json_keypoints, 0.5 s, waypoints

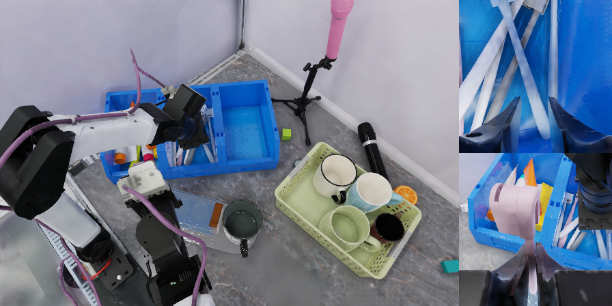R 194 285 200, 37 92 -11, 93 -36 3, 6. L 376 353 46, 49 24 -84, 79 -53 32, 23. Camera 145 -3 767, 32 33 -89, 73 -69 0
{"right": {"points": [149.8, 173.8, 213.0, 181.5, 289.5, 200.0, 205.8, 280.0, 200.7]}, "left": {"points": [317.0, 324.6, 146.3, 393.1, 341.5, 52.5, 358.9, 364.2, 38.9]}}

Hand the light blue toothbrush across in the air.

{"right": {"points": [149.5, 173.8, 190.7, 184.2, 288.3, 176.9, 202.8, 281.1, 177.7]}, "left": {"points": [321.7, 323.7, 132.6, 397.5, 341.9, 38.8, 362.9, 364.0, 25.1]}}
